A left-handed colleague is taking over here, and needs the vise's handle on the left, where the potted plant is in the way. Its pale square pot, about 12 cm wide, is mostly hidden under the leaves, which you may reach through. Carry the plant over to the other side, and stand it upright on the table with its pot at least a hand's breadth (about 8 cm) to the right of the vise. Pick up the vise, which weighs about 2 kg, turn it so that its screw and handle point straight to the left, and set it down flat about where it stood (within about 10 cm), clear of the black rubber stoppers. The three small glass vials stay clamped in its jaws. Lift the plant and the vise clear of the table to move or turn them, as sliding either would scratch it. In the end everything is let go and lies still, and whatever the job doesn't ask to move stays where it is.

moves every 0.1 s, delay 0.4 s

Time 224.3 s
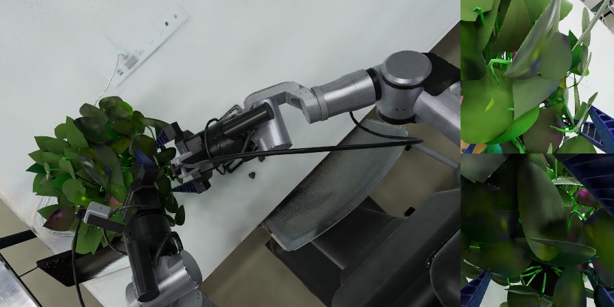C587 R457710251417541462453484587104e578664290 L443699254459557571540441570104e506688161

R501500502493506497500 L496504494500502500500
R501499500492506497500 L495505492500502500500
R501499500492506497500 L494504491500502500500
R500499500492506497500 L495505491
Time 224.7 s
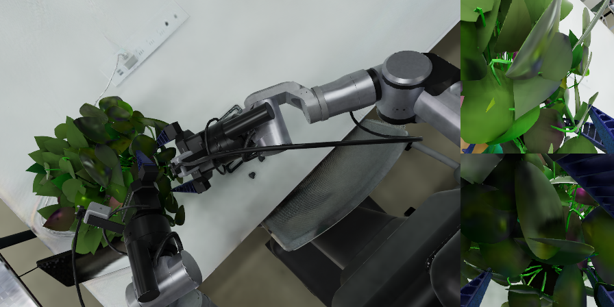C587 R457710252417541464455488589104e579665290 L443700254459557572541442570104e506688160

R500499500491506498500 L494505492500501500500
R501499501491507498500 L495505492500502500500
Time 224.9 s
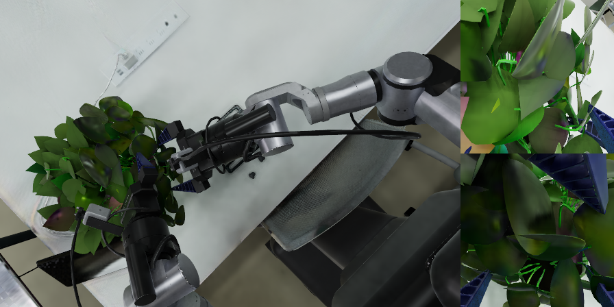C587 R457710252416541466461496592104e580666289 L442701252461557573543442569104e506688158

R502500502492507497500 L494505491
R501499500492506497500 L494505492499501500500
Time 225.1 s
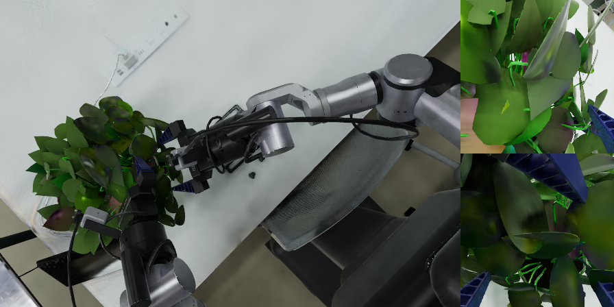C587 R457710253415542467464501593104e580667289 L441701251462557573543442569104e506688157

R501501501491506498500 L494506492499502500500
R501503502491506498500 L494507492500502500500
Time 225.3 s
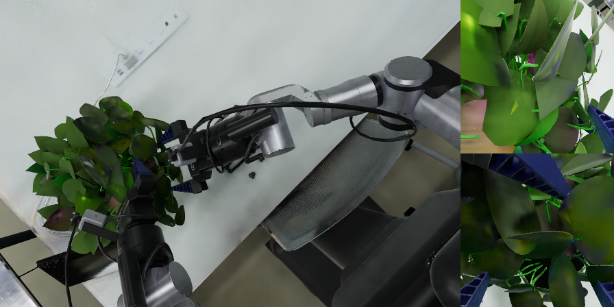C587 R457710253414541469469507595104e581669288 L440702249463557574545442568104e506687156

R501512502493505498500e501503498 L495516493
R500520501495504498500e499502497 L496524494500501499500
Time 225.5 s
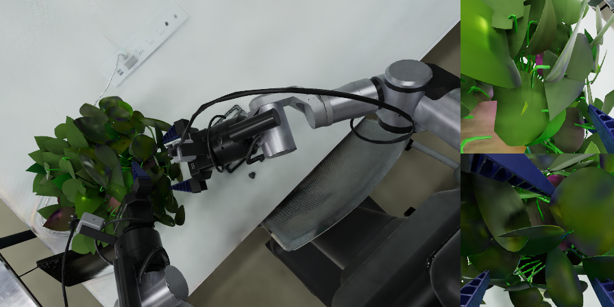C587 R458710254414541471474514596104e582671287 L439703248464557574545442568104e505687155

R501529501498502499500 L499530497
R500530499 L501532499
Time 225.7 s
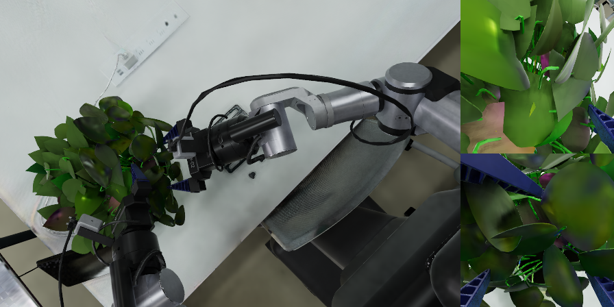C587 R458711254413541472479520596104e583672286 L438704246465557574547442567104e505686154

R498526496 L505525503
R495517493 L506518506
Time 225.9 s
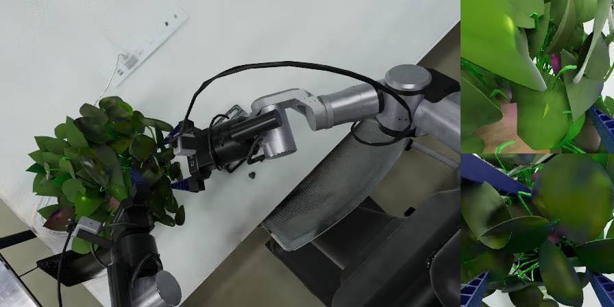C587 R458714255413541473482524595104e583673285 L437708245465557575548442566104e506687153

R495507492 L505509507
R496502495 L505504505
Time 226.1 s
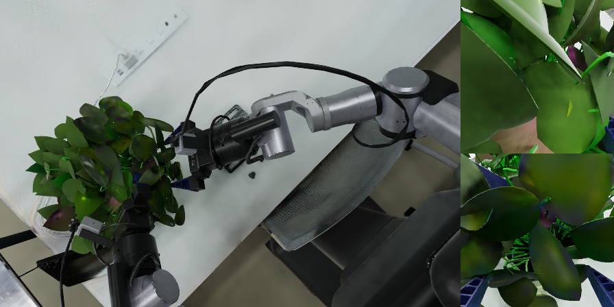C587 R458720255412540473482525595104e582674284 L437714245466557575547442566104e508688153

R496500495 L504500504
R496499495 L504500505
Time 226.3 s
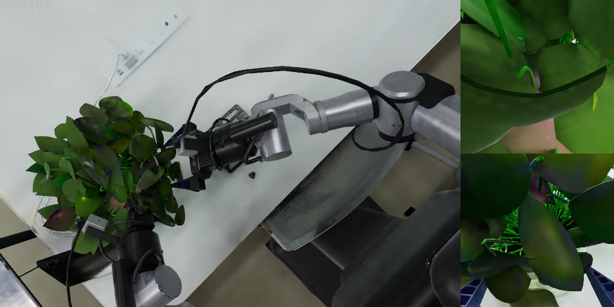C587 R457724253412540473482525595104e581674282 L438718246466557575547442566104e510689154

R496499495e494494501 L504500505
R496499496e493493501 L504500505
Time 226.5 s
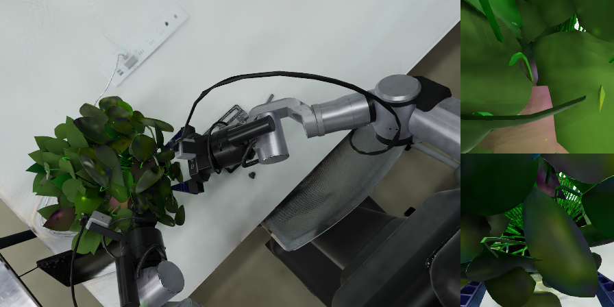C587 R456725252413541473482525595104e580674281 L439719247466557574547442567104e510689154

R497498494 L506499507
R497496492 L507499509
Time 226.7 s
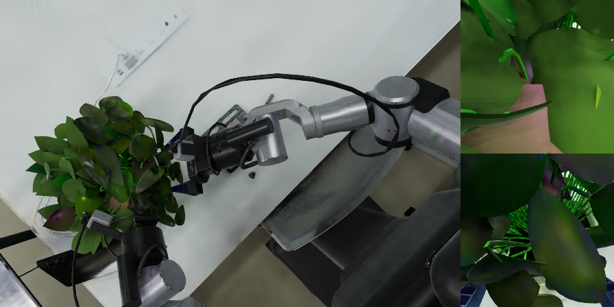C587 R456725251413541473482525595104e579674281 L439719248466557574547442566104e510690155

R497494489 L509498511
R496492485 L511497513
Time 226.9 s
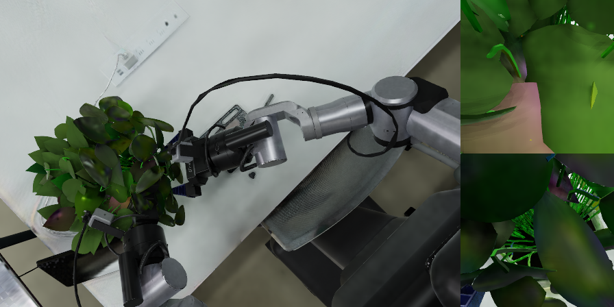C587 R455724250413540473482525595104e578673281 L440719249466557574547442566104e511690155

R496490484 L512496514
R495488483 L512494515502502499500
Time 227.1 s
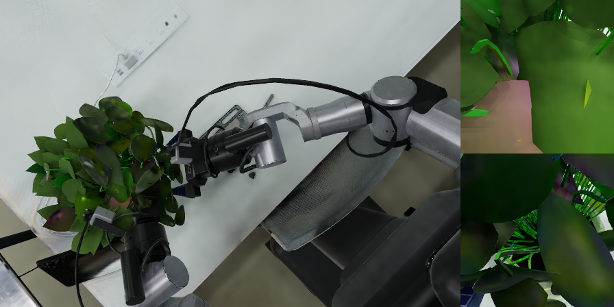C587 R455725251413541474483524596104e578673280 L440719249465558574546443567104e511690156

R495486484498498502500e494493502 L511491513502503499500
R495483485498498502500e494491504 L509489512503503499500
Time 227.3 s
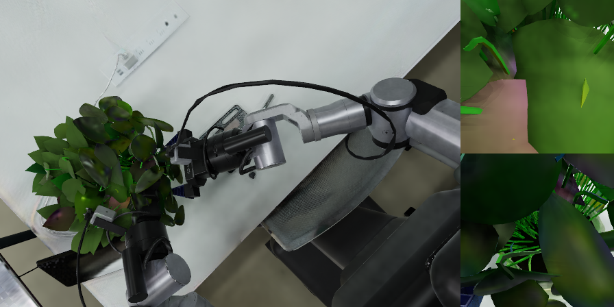C587 R455725251413542475484524596104e578674279 L440719249463558573546444569104e511690156

R496480484500496503500 L509485512503503499500
R495477484499497503500 L508483512503503499500
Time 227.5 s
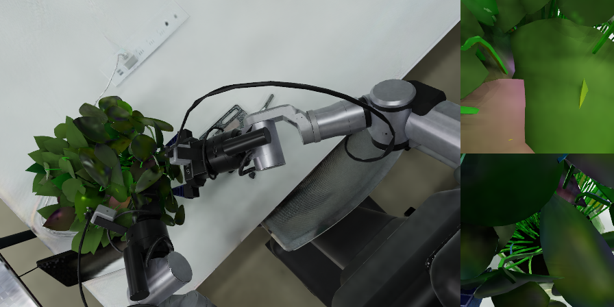C587 R455725251413543476485524596104e578673279 L440719250463559572546444569104e511690157

R494480484499497504500 L508486512504502500500
R494483485499497504500 L508490512504502500500
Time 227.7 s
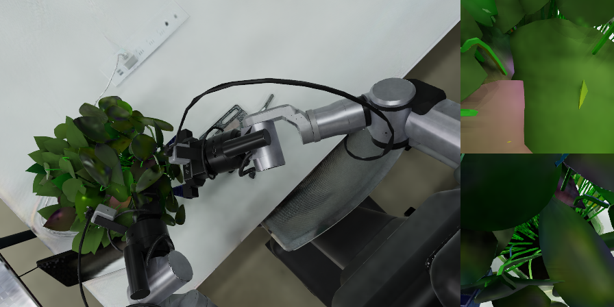C587 R455724251413544476486525596104e577672280 L440719250463559572546444569104e511690157

R495485484498497504500 L508492512503502499500
R495486484498497504500 L508493512503503499500
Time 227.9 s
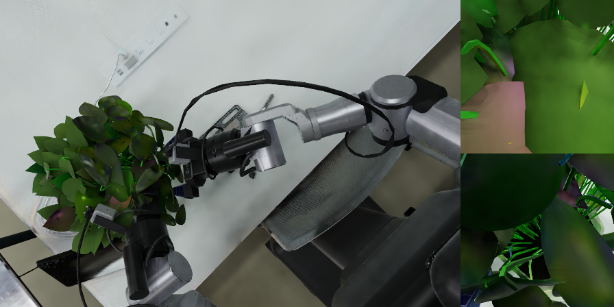C587 R455723251414545476486524596104e577672281 L440717250464560572546445569104e510690157

R494485484499497504500 L508493512503503499500
R494485484499497503500 L509493511503502499500
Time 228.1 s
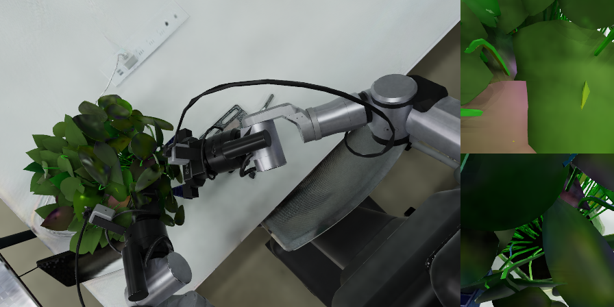C587 R455722251414544476486524596104e577672281 L440716250463559572546444569104e510690157

R494485484498498503500 L509493511503502499500
R494485484498498504500 L509493511503502499500
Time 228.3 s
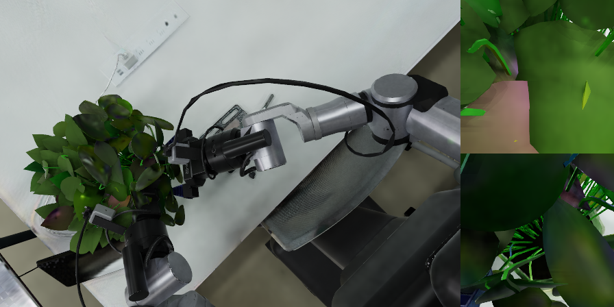C587 R455722251414544476486524596104e578672281 L440716250464559572546445569104e510690157

R495486484498497504500 L509494511503502499500
R495486484498497504500 L509494511503503499500
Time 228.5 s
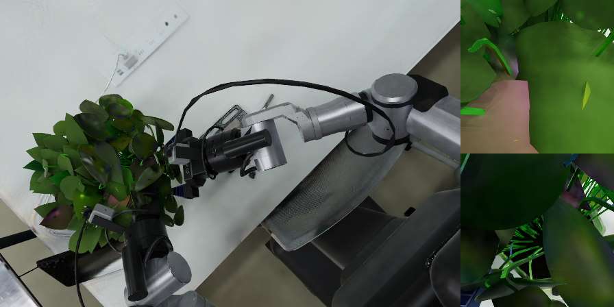C587 R455722251414544476485524596104e577672281 L440716250464559572546444569104e510690157

R494485484499497504500 L509494511503503499500
R494485485499497504500 L509494511503502499500
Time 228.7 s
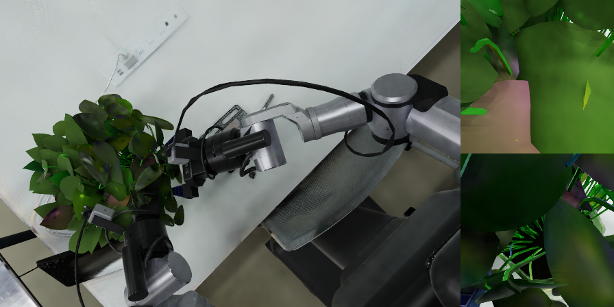C587 R455722251414544476486524596104e577672281 L440716250463559572546444569104e510690157

R494485484499498504500 L509494511503502499500
R494481485499498504500 L509489511503503499500
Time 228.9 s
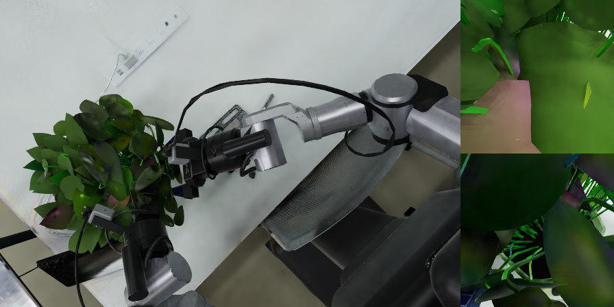C587 R455723251414544476486525596104e578672281 L440716250463559572546444569104e510690157

R495477484498497503500 L509485511503503499500
R497463487498497504500 L511471514504502500500
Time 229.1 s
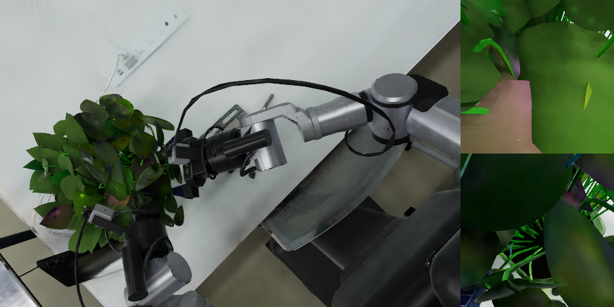C587 R455723251414544476485524596104e578672281 L440716250463559572546444569104e510690157

R500452491498497504500 L514460516504502500500
R506444495498498505500 L520451521503504501500
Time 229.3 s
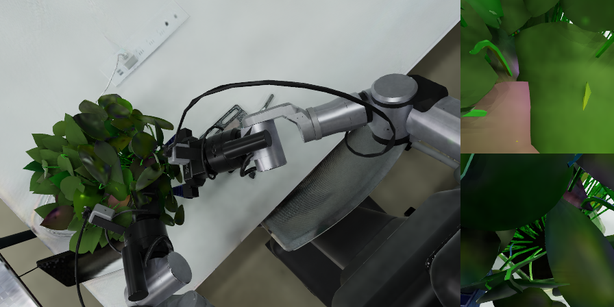C587 R455722251414544477486523596104e578672282 L440716250464560572546444569104e510690157

R513441499498499504500 L525449525503505500500
R519455503498501504500 L531463530504507501500
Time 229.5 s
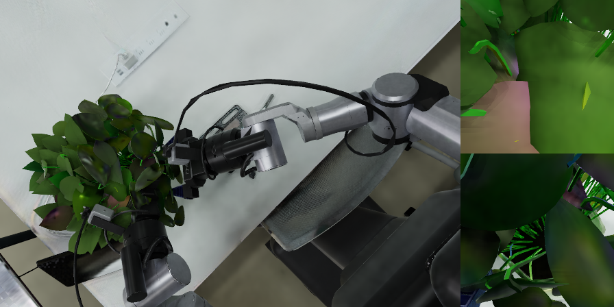C587 R455719251414545476486524596104e578671283 L441713250464560572545444569104e509689157

R522471505499502504500 L536479531504508501500
R524481504499501503500 L539488530503508500500
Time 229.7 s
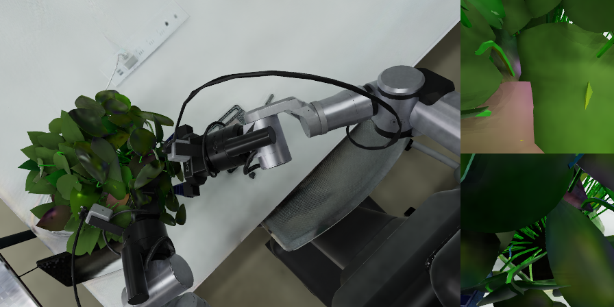C587 R457711253414545477486524596104e581670287 L443704252464559572545443569104e506688159

R523482506499502504500 L538489531503509500500
R524485507498503504500 L539492531503509500500
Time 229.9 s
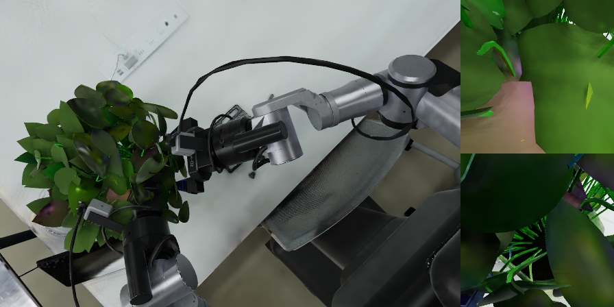C587 R462703257413544479489524596104e585669291 L447696256465558574548443567104e505687161

R525487506498502504500 L540494530503509500500
R524487507499502504500 L540493530503509500500
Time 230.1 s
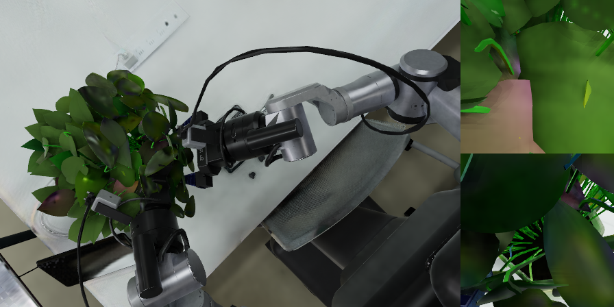C587 R469701262412544483493524597104e592671294 L454695262469558575551443565104e505688164

R523487508499503504500 L540493530504509499500
R523488508499503503500 L540493530504509499500
